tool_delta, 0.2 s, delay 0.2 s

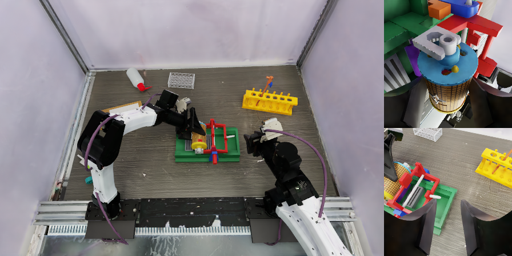R 191 749 398, -34 18 92, 94 -1 35, 36. L -2 856 457, 80 60 -1, 60 -80 1, 60. Camera 950, -3 87 50, 100 3 0

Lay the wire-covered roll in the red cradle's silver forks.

R500500500500500500501 L500487511500500500498
